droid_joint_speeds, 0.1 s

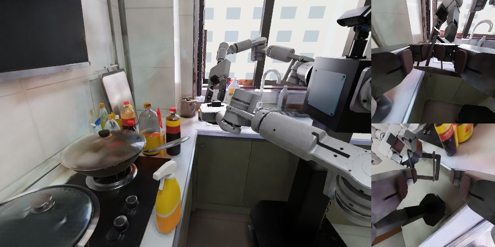R joints 17 40 149 77 -28 55 -33, 561 -193 463, 16 71 -69, 58 -63 -52, 101. L joints -149 -64 158 -85 -131 35 69, 576 -94 469, 8 -99 -15, -100 -9 0, 5. Camera 636 881 767, 8 -92 -38, -100 -9 0

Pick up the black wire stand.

[0.00, 0.00, 0.00, 0.00, 0.00, 0.00, 0.00, 0.00, 0.00, 0.00, 0.00, 0.00, 0.00, 0.00, 0.00, 0.94]
